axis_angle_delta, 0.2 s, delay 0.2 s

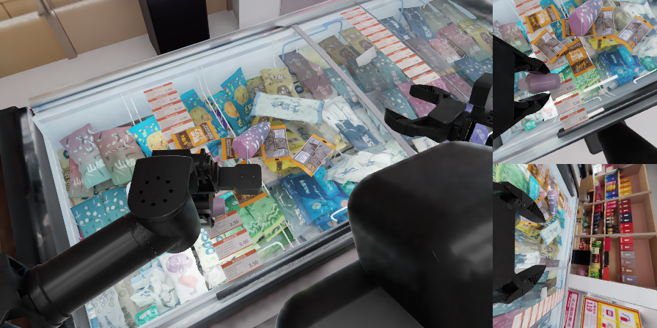R 373 -329 171, 93 26 -26, 27 -96 0, 94. L 356 144 56, 5 -11 -99, -89 44 -9, 43. Camera 55 204 757, 46 -23 -86, -45 -89 0

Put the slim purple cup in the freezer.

left position: -1.4 5.0 -0.5; rotation: 0.18 -0.07 0.98 4.8; gripper: 3.7
